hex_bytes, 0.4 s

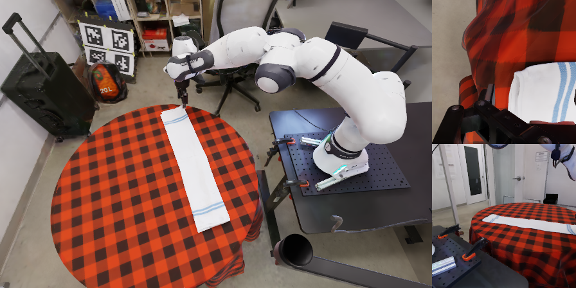R -187 844 797, -13 98 -18, 36 -12 -93, 87. Camera 896, 0 84 54, 100 0 0

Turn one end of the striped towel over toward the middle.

80380A7FF8037FE7FB007
